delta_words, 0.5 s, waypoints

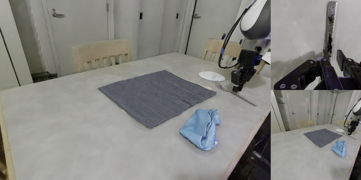R 458 290 584, 1 100 -2, -89 0 -45, 21. Camera 325, 2 48 88, 100 -5 0

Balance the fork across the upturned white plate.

R left 1 down 19 away 10 tipaway 1 tipleft 1 close 1
